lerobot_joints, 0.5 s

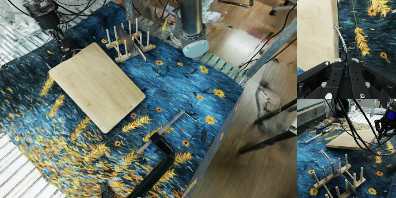R joints -45 -70 76 -84 -77 -38, 527 -272 135, 2 27 -96, -12 -95 -27, 6. Camera 737 296 655, -41 -28 -87, -61 79 3
{"j1.pos": -44.9, "j2.pos": -70.3, "j3.pos": 75.7, "j4.pos": -83.7, "j5.pos": -77.5, "j6.pos": -37.9, "grip.pos": 6}

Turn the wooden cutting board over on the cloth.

{"j1.pos": -42.7, "j2.pos": -71.9, "j3.pos": 82.7, "j4.pos": -94.3, "j5.pos": -82.9, "j6.pos": -35.0, "grip.pos": 0}
